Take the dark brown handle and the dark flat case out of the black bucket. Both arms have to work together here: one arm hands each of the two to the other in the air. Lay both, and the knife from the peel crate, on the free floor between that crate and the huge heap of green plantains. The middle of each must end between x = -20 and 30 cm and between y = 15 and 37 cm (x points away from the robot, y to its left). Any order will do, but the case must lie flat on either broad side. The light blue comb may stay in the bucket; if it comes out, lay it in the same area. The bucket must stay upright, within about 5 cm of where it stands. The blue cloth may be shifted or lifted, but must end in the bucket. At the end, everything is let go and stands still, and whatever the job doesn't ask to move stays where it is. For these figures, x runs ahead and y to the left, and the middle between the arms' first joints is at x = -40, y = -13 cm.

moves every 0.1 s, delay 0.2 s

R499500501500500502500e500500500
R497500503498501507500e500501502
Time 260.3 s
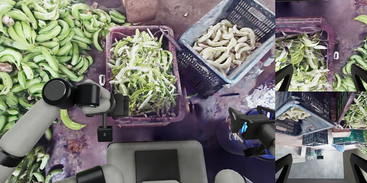C572 R589632280496565576400501494089e630644191 L480652281501600503400502498090e423605218

R493499505496501514500e501503504
R491498507495502521500e501505505
R491495510493504526500e501506505
R491493512491505532500e501507507
R492491514489505536500e501509509
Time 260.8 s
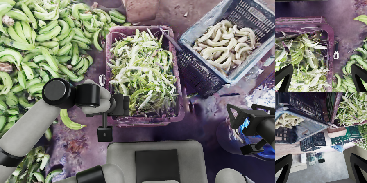C572 R585631283483568572402478497089e630645193 L480652281501600503400502498090e423605218

R494490516486506539500e501510510
R497490519483507541500e501509512
R499491520480506541500e501510513
R500494521477505542500e500510514
R501498521475505541500e499510514
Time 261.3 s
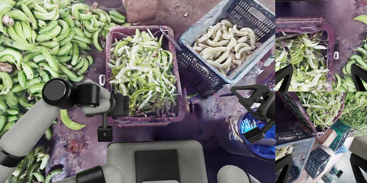C572 R582627291444561556438424521089e631649198 L480652281501600503400502498090e423605218

R500503521472503539500e499511513
R498506520471501536500e498510515
R496509518471500533500e498509514
R493512515471498530500e497508513
R491513512472496527500e497508512
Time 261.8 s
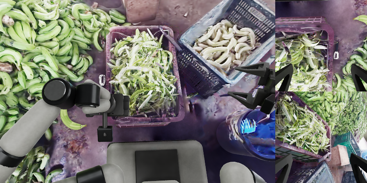C572 R580630304411530533502429571089e630654206 L480652281501600503400502498090e423605218

R489512509475495524500e497507511
R488511506479495520500e497506509
R489510504482495515500e498504508
R492506502487496511500e498503506
R495502501493497507500e499502504
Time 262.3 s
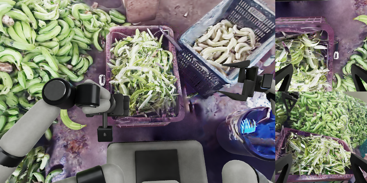C572 R575637308402506517515471595089e629657211 L480652281501600503400502498090e423605218

R498501500497499503500e499502501
hold
hold
hold
hold
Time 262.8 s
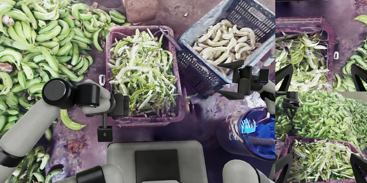C572 R574638309401501516515478597089e628658213 L480652281501600503400502498090e423605218

R501500503499501501500e499501502
R506501515496505503500e498502507
R512501532493510504500e497502515
R517504549489516506500e495502523
R518507560487519506500e493501530
R515513566484520505500e491499536
R508519568480520503500e489496542
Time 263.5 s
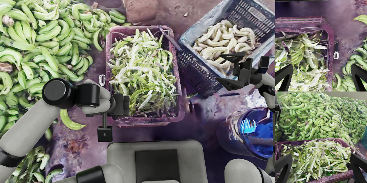C572 R579640327406497535535497594089e626658221 L480652281501600503400502498090e423605218

R498523567478518500500e486491546
R487527563478516496500e483486550
R478530554477514490500e481480550
R472530543477511485500e479475549
R470525532480509481500e478470546
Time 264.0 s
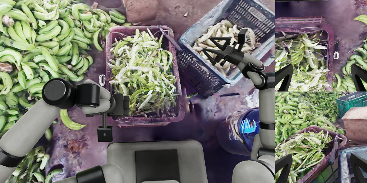C572 R575658359423523559563531571089e618653242 L480652281501600503400502498090e423605218

R474520522483507477500e477468541
R480516513485505474500e477468535
R488509508489505474500e479469529
R494502504493504477500e482473521
R499499502495502482500e486479515
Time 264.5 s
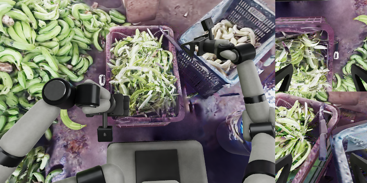C572 R563672367450568553583520553089e607640260 L480652281501600503400502498090e423605218

R503499502498502488500e492487509
R503498502500501494500e497494503
R502500501
R502502500
hold
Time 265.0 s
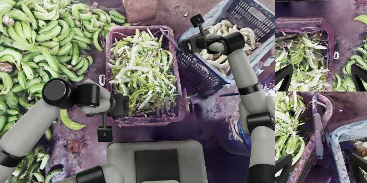C572 R563672368464578551586507550089e602633265 L480652281501600503400502498090e423605218

hold
R498507500500500499460 L501494503499497493500
R496513500500499499460 L502488506498493485500
R494518501501499499460 L501485508497491481500
R495519501501499499479 L502486507497491482500
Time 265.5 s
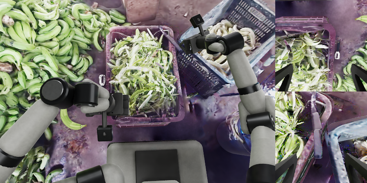C572 R563673368465578551586506550064e602634265 L480651282507600503400507495090e422607217

R495518500500499499494 L502486507497491482500
R495517501 L502487506496492482500
R496515501501499499500 L501487507496491482500
R496514501 L501487507496491481500
R498513501 L502486507497491481500
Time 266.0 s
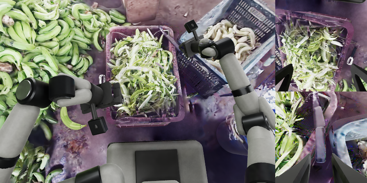C572 R560681368465579551585504552032e600637265 L481642286540591503411540479090e421619214

R498511501 L502485508497491481500e500513492
R498510500 L503485507497491481500e500510492
R499510499 L502487507496491482500
R500508500 L502489506496492483500
R500507500 L501488506497494485500
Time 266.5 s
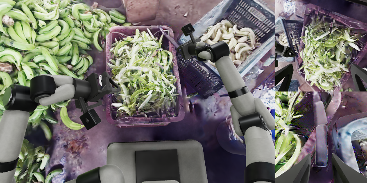C572 R559686368466579551585503552032e599639265 L482635290566574508432564465090e421627211

R500506500 L500490506498495487500
R499504500 L500494504498496492500
R499504500 L500496503498497493500
R499504500 L501494502499497493500
R499504500 L501494503499496492500
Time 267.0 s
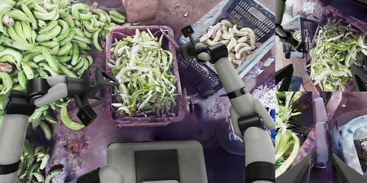C572 R559688368466579551585503552032e599639265 L483631292578562512447574459090e421632209

R500504500 L501495503498496493500
R500504500 L501494503498497493500e500501497
R499504500 L501494502499498493500
R499504499 L501497501499499496500
R500503500
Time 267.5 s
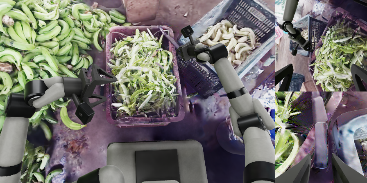C572 R559689368466579551585503552032e599640265 L483629293583553515458578455090e422634208

L500498501
hold
hold
hold
hold
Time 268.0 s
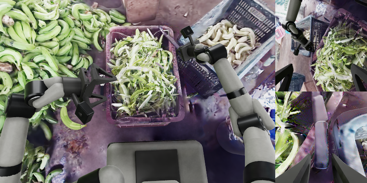C572 R559689368466579551585503552032e599640265 L483629293584552515459579454090e422634208

hold
hold
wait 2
R499500500500500500468
R500500500500500500468
R500500500500500500484
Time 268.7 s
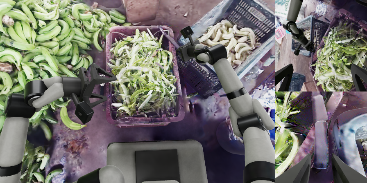C572 R559690368466578551585503552016e599640265 L483629293584551515460579454090e422634208

R500500500500500500486
R500500500500500500486
R500500500500500500486
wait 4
R496486500
R492473500
R489455501
R486441503
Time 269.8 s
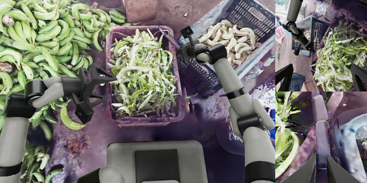C572 R558688367466580550585503552015e599639265 L483629293584551515460579454090e422634208

R492457504
R496481503
hold
R501502499
hold
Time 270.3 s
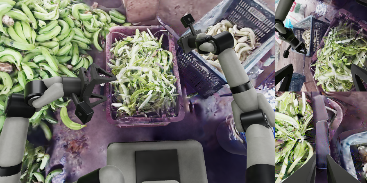C572 R555672368465578552585503553015e598634267 L483629293584551515460579454090e422634208

hold
hold
hold
R495499500500499501490e499499501
R482499498498496506490e497497502
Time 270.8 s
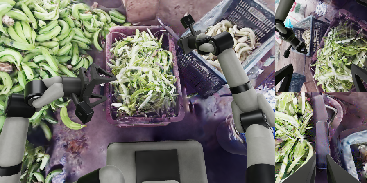C572 R555672368465578552585503552015e598634267 L483629293584551515460579454090e422634208

R462498494496491512490e493495504
R442493490495486518490e490493506
R429486485495483522490e487491507
R422479480494481526490e485489508
R419471475493479529490e482487509
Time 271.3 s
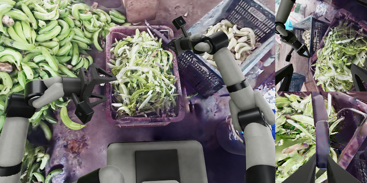C572 R535672362441572537572526564015e594632269 L483629293584551515460579454090e422634208

R421462471492479531490e480485509
R425454467493478532490e479484508
R433447466494479532490e478483508
R444444467495480531490e478483507
R455442470496481529490e478483506
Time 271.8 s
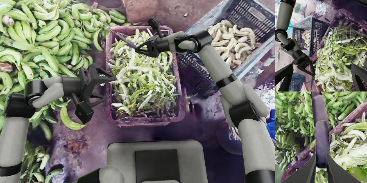C572 R497655345405531497519564574015e585625273 L483629293584551515460579454090e422634208

R466443473497483528490e478484505
R475446475498485526490e480484503
R483453479499487523490e482486502
R490459484501489520490e483488501
R494466486501491516490e486490501
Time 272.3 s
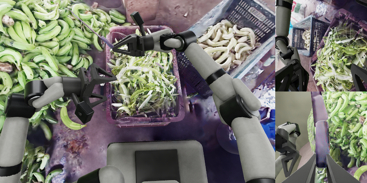C572 R481628331407483469466567566015e575618274 L483629293584551515460579454090e422634208

R496475489501493511490e490492500
R498484494501496507490e494495500
R500493497501499504490e498498500
R500497498
hold
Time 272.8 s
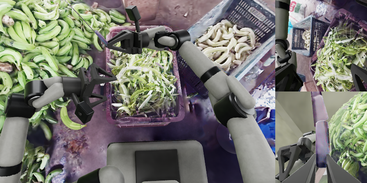C572 R479618327414468460449559562015e570615274 L483629293584551515460579454090e422634208

R502497501
R502498501
R502498501
R502497500
R501498500
hold
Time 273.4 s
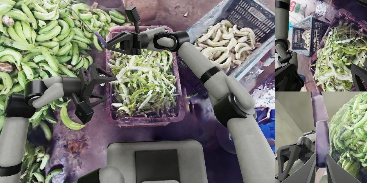C572 R479619327414468460449559562015e570614274 L483629293584551515460579454090e422634208

hold
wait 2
L501498500499499498500e500502499
L503491501497498492500e501504498
L505481504493496483500e501507498
L505472507490494475500e502509497
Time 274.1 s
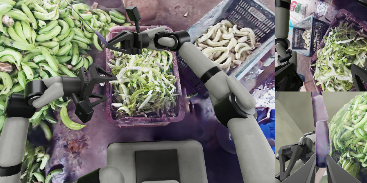C572 R479618327414467460448559563015e570614274 L483628294586549515463580452090e422634207

L502468510486493470500e502512497
L497465514482492466500e503514497
L490467520478491462500e504516496
L484470524476491461500e504517496
L478480527473492461500e505517496
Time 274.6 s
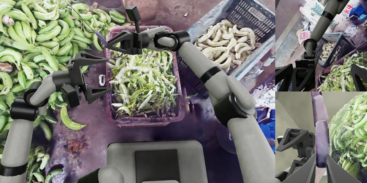C572 R479618327414467460448559562015e570614274 L482611301597498524518568429090e423640206

L476489527471493462500e505517496
L477500527470495465500e506517496
L482510524470498468500e506517497
L487517521471501471500e507516498
L493518515474503475500e506514498
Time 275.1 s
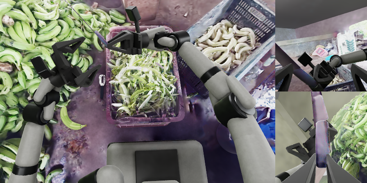C572 R479618327414467460448559562015e570614274 L469608316575456549554498416090e425648204

L498519511477504480500e506513498
L502515507482504484500e505510499
L504511504487504488500e504508500
L504505501493503493500e503505500
L503499499498501497500e501502500
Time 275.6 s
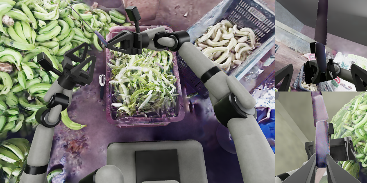C572 R479618327414467460448559562015e570614274 L467618322562453563540449424090e428653203

L502497499
L502497499
L501498499
L501498499
L501498499
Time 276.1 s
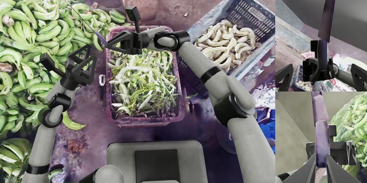C572 R479618327414467460448559562015e570614274 L468618322561453564538446424090e428654203

hold
hold
hold
L508491510501501500461
L516482520501502500461
L519477521502502501476
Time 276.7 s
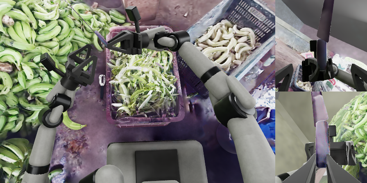C572 R479618327414467460448559562015e570614274 L469618322561453563537446424082e428653204

L516476519
L509487511e502496515
L501495503e503504505
L497499501
L498503501
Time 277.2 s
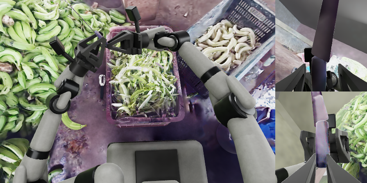C572 R479618327414467460448559562015e570614274 L476609330563451560534447422050e426646215

L499503501
L499503501
L499502501
hold
hold
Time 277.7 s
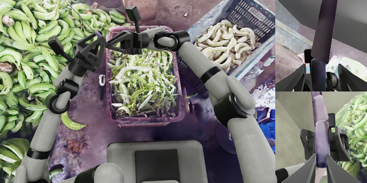C572 R479618327414467460448559562015e570614274 L476610330563451561535448422050e426647215

hold
hold
L500500500500500500460
L500500500500500500460
L500500500500500500466
L501500499500500500484
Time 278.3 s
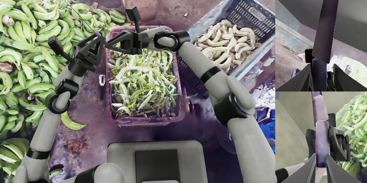C572 R479618326415467460448558562015e570614274 L476610330563452561535448422017e426647215

L501500500500500500485
L500500500500500500485
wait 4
R500500500500500500540
R500500500500500500540
R500500500500500500540
R500500500500499500540
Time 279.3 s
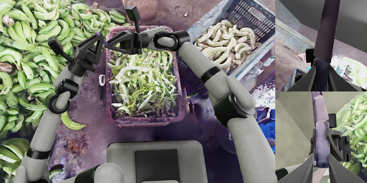C572 R479618326415467460448558562032e570614274 L476610330563452561535447423017e426647215

R500500500500500500533
R500500499500499500519
R500501499500500499505
hold
hold
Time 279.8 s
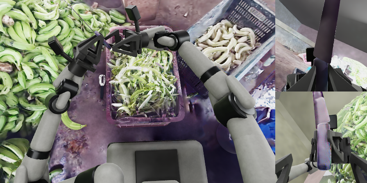C572 R479618327415466460448558562089e570614274 L476610330563452561535447423017e426647214

hold
hold
hold
hold
hold
hold
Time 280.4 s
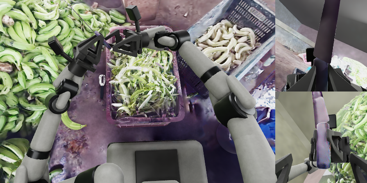C572 R480618327414467460448558563089e572613274 L476610330563452561535447423017e426647214

hold
R501503501500500499500e500499500
R506511507499503494500e504497499
R515523514498507488500e512495498
R529537523497512481500e520492496
R543546528496516477500e527489493
R559551531496520473500e532485490
R576555532495522469500e535482487
R597557531494525466500e537481483
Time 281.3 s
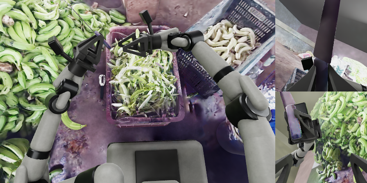C572 R492636337402494479481572567089e579610272 L476610330563452561535447423017e426647214

R616556524493527466500e539479479
R634552512492529465500e539477474
R648545499491530465500e538476469
R655534483489530466500e536477466
R655525465488530468500e534478463
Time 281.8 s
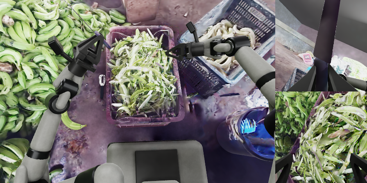C572 R548666349419554520556566549089e597601263 L476610330563452561535447423017e426647214

R649517448488529471500e531479460
R637511435487528474500e527482460
R622504427487526477500e522485461
R601500424487523481500e518487463
R580498427488520486500e514490467
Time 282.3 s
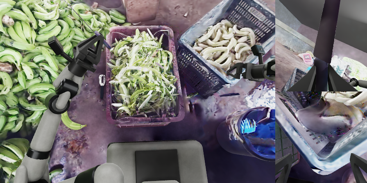C572 R631679323482593531597522492089e614590243 L476610330563452561535447423017e426647214

R560498437491516489500e510493473
R541498452493511492500e507495479
R521498473496506496500e504497488
R506498491e501499496
R498499500
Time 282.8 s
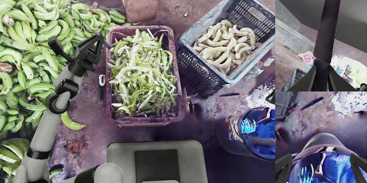C572 R661679295507598517594499465089e620587231 L476610330563452561535447423017e426647214

R498500501
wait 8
L499503502499499501490e500500500
L496511506498498503490e501501501
L492524513495497506490e502503502
L485537520492495509490e504506504
